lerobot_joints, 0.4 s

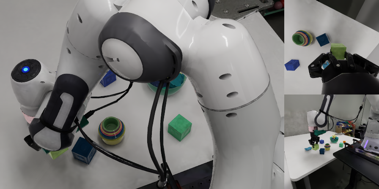R joints 25 33 12 -127 -18 159 33, 415 340 118, 0 0 -100, -34 94 0, 48. Camera -180 300 1135, 53 -21 -82, -37 -93 0
{"j1.pos": 25.2, "j2.pos": 32.8, "j3.pos": 12.1, "j4.pos": -127.3, "j5.pos": -18.2, "j6.pos": 158.8, "j7.pos": 33.0, "grip.pos": 55}

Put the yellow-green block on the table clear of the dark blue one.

{"j1.pos": 35.2, "j2.pos": 48.6, "j3.pos": 9.6, "j4.pos": -108.1, "j5.pos": -17.3, "j6.pos": 154.9, "j7.pos": 42.7, "grip.pos": 9}
